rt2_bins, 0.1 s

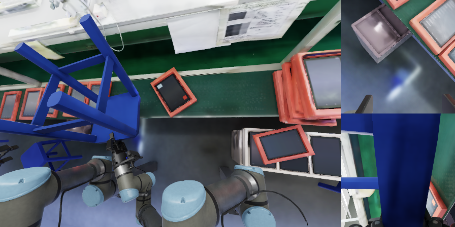R 323 283 242, 86 48 -20, -18 -9 -98, 42. L 216 837 336, 34 7 -94, 71 -67 20, 88. Camera 312 -187 900, 19 23 -95, 3 -97 -23

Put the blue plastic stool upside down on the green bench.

0 140 138 110 130 123 126 250 128 128 128 128 128 128 0
